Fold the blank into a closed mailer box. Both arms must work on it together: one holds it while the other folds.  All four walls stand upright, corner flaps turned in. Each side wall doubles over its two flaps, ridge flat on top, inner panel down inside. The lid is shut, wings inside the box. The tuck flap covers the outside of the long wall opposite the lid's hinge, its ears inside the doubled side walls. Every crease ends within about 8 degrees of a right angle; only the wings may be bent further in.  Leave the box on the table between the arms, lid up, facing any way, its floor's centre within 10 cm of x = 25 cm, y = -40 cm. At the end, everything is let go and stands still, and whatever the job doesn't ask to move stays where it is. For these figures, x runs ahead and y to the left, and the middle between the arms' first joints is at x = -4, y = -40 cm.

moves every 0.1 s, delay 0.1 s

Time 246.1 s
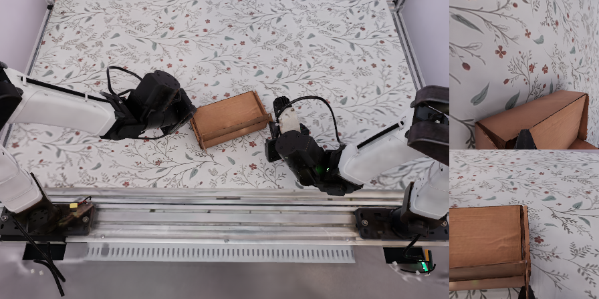C564 R530677356468541586594501535000 L483676365550566557565429525000

L497505497
L497505497
L497505497
L497505497
L497505498
L497505498
L497505498
L497506497
L496508497
R500499499498500499500 L496508497
R500497499497500499500 L496508498
R500493500494500498500 L496507498
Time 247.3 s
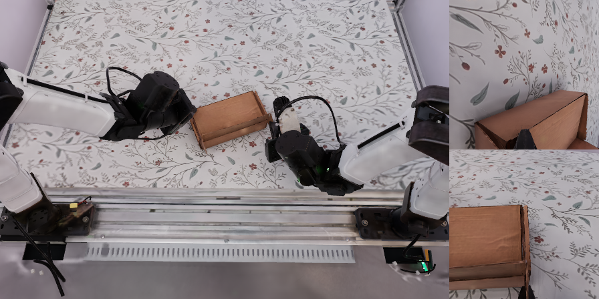C564 R531677355468541585593500535000 L483676365550565557565428525000

R500490501493501497500 L496508498
R499486503492502497500 L496508498498500503500
R499483503492502497500 L496508498498500503500
R499481504492502497500 L496508497498500503500
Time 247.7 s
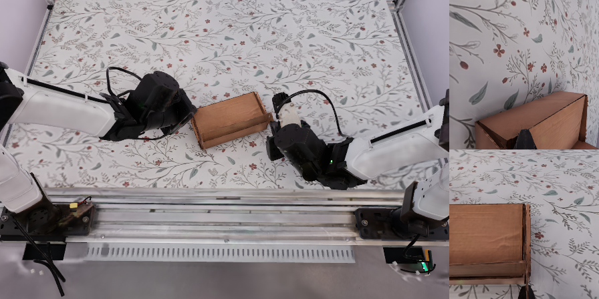C564 R531675355468549581593499537000 L484676365551565557564428525000

R499479504493502498500 L496507497
R498478505494502498500 L496507498
R498477506494502498500 L496507498
R497475508495502499500 L496507497498500503500
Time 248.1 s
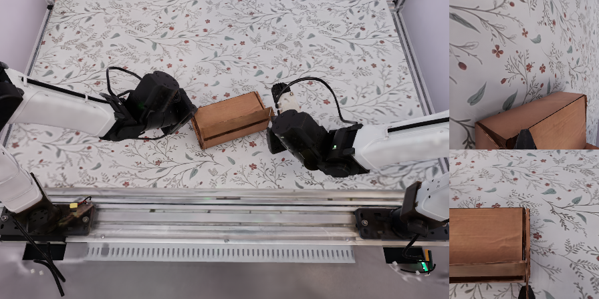C564 R531670355471557577593499536000 L484676366551564557564427525000

R496473510495502499500 L496508497498500503500
R495472512496502500500 L496508497498500503500
R494472513496502500500 L495508497498500503500
R494477510 L495509496498500503500
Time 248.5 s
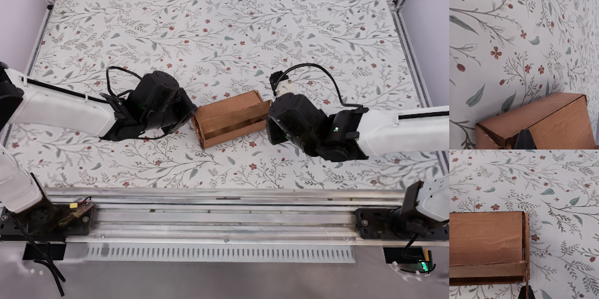C564 R530666357473563573593498536000 L484675366551564558564427524000

R494477510498501501500 L495509496497500503500
R494479510 L495509496497500503500
R493477512499501502500 L495510496497500503500
R493479511 L495510495497500503500
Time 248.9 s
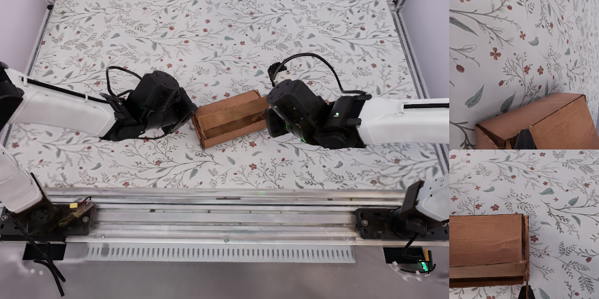C564 R530663358475568569593498536000 L484675366551563558564427524000

R491480511501501503500 L495509495497500503500
R491481510 L496509496497500503500
R489481511502501503500 L496507496498500503500
R488481512501501503500 L496507496498501503500
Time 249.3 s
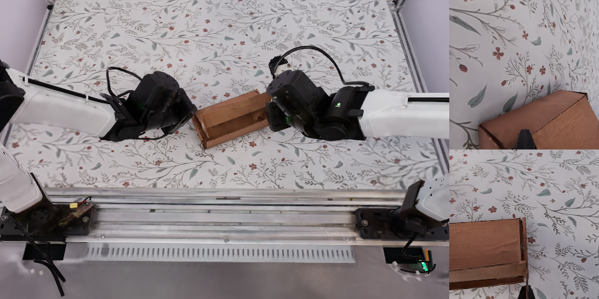C564 R531660360476570568594498535000 L483676366550564558564427525000

R489483512501500502500 L496506496498501502500
R489487510 L496506497498501502500
R489491508 L499504496
R490493507 L499504496
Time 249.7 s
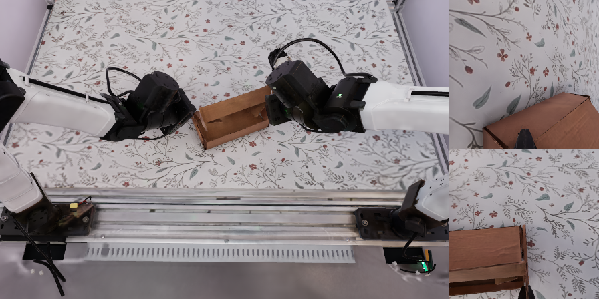C564 R530658361477571567594498535000 L483677366549565558565428525000

R490493507502500503500 L499504496
R490492507502500503500 L499504497
R490493507502500503500 L499503497
R491493505502500503500 L500503497
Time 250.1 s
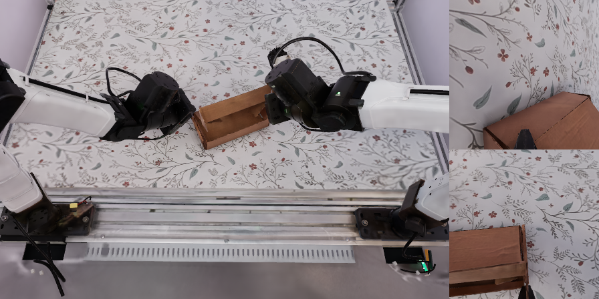C564 R530657362478571567594497534000 L482677366549565558565428526000

R491493503502499503500 L500503497
R492494501502499504500 L500503497
R492495500501499504500 L500503497
R493496500501499504500 L500503497
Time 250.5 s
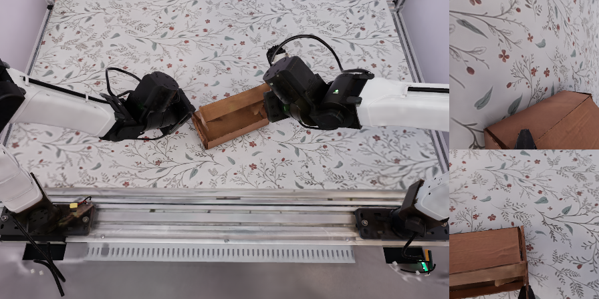C564 R530657363478571567594496534000 L482677366549565558565428526000

R494496501501500504500 L500503497
R494496501501500503500 L500503497
R495497501500500503500 L500503497
R496498500 L500503497
R496499499 L500503497
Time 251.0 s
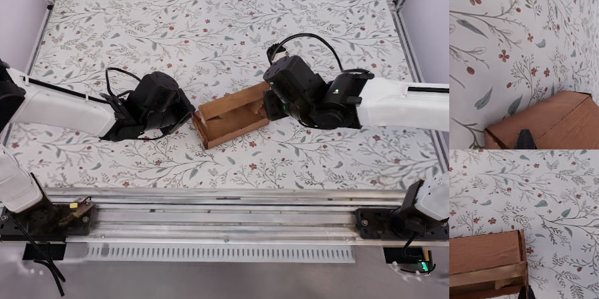C564 R529656363478569569594497533000 L482677366549565558565428526000

R497499499 L500503497
R497500499 L500503496
R497500499 L500503497
R498500499 L500503497
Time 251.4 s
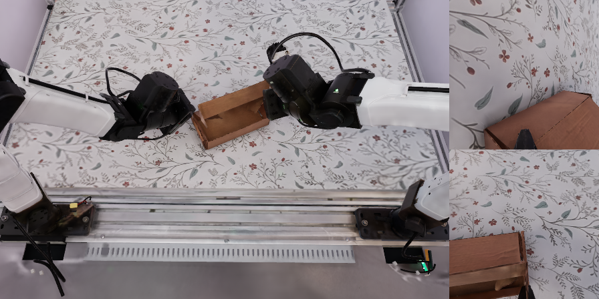C564 R529656364478569569594497533000 L482677366549565558565428526000

R498501499 L500503497
R498501499 L500503496
R498501498 L501503496
R498501498 L501502497
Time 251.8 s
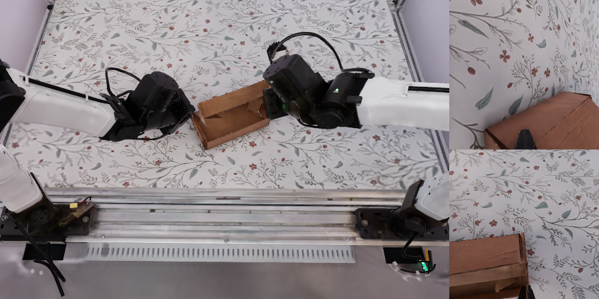C564 R529655364478569569595498532000 L482677366549565558565428526000

R499501499 L501502497
R499502498 L501503497
R499501498 L494500499499498501500
R499501499 L488497501499494501500
R499501499 L481494498499494500500
R499501499 L476489495500495499500
L479480489502497494500
R502502500 L488471486504499490500
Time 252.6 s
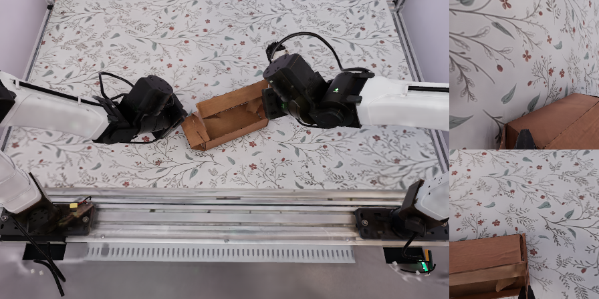C564 R528655363476569568594500534000 L474681362542571556568434532000

R504502500 L512450488511501479500
R510501502502502496500 L530434506516500474500
R511502502503502495500 L538434516518500474500
R511502502502502495500 L538438525517498476500
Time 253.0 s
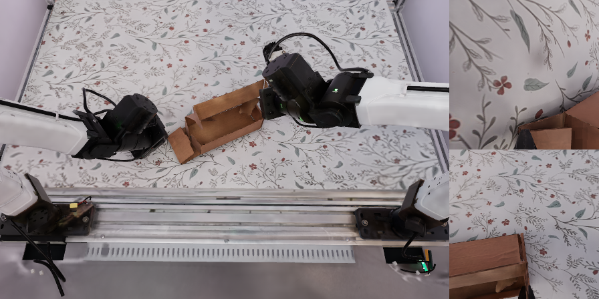C564 R525655363471570566593504536000 L465686351539578549572441537000

R511502502502502495500 L535442527517498477500
R510502501502502495500 L535442526517498477500
R509502501502502495500 L535442526517498477500
R508503499501501496500 L537439514517499474500
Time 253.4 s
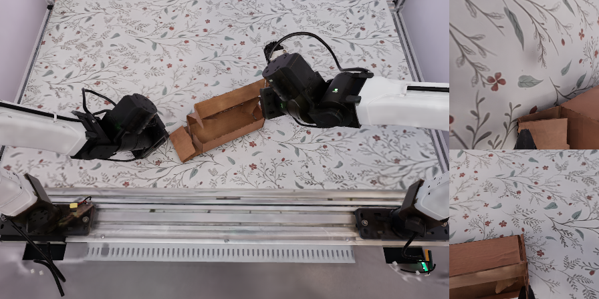C564 R526655363473569568594503534000 L466684351541576550570439537000

R506503498 L540442503517500473500
R504503498 L540451492515501473500
R502501498 L536467491512500476500
L533478495510499478500
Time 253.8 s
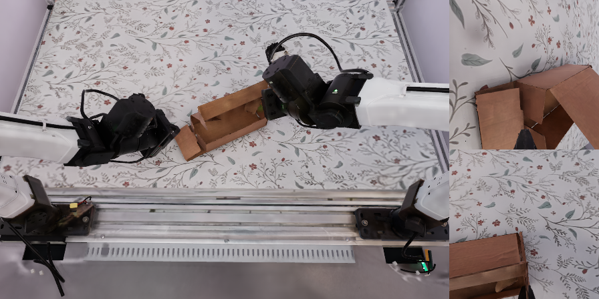C564 R528656364476569568594499533000 L475675348554564554560425528000

L534480506510498479500
L534483511509499480500
L531483515508498482500
L530482517508498484500
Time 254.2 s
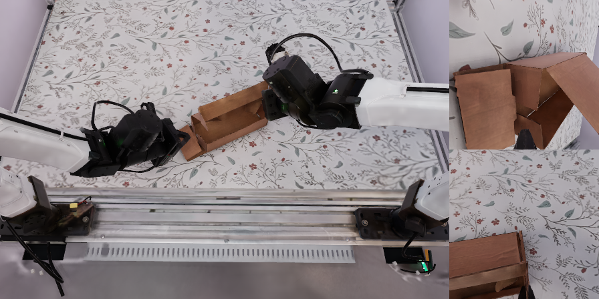C564 R528656363477569568594499534000 L481677346559559555555421526000

L528481515508499485500
R498499500 L527480515508499486500
R498499500 L525478514509499486500
R498499500 L523479513509499486500
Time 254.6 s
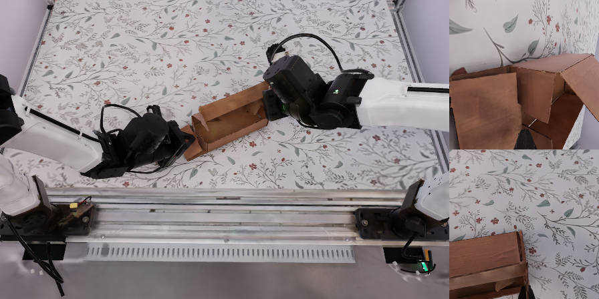C564 R529656363477569568594498534000 L483681347560558555553420527000

R498499500 L520479512508499486500
R498499500 L519480512508499487500
R498499500 L517479511508499487500
R498499500 L516481510508499488500
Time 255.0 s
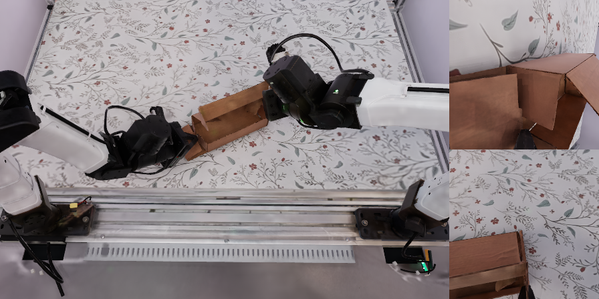C564 R529656363477569568594498534000 L485683348561557556552419526000

R498499500 L514482510507499488500
R498499500 L513483509507499489500
R498499500 L512483508507499489500
R498499500 L511483508507499490500
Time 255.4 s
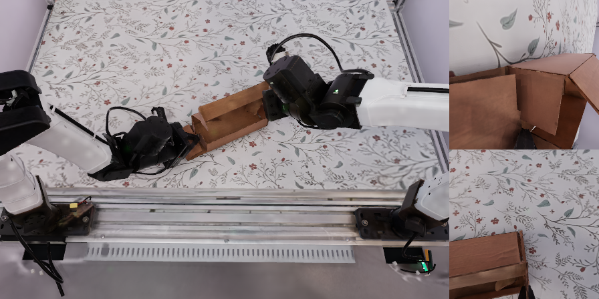C564 R529656363477569568594498534000 L486683348562555556551418525000

L510483507507499490500
L509482507506499490500
L509482507506499490500
L509483507506499491500
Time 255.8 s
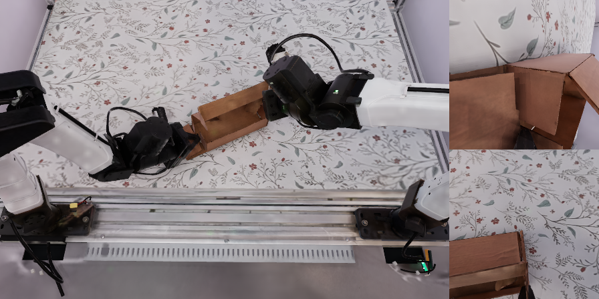C564 R528656363477569568594499534000 L486683348562554556550417525000

L509483507506499491500
L508483506506499491500
L508483506505499492500
L508484505504499493500
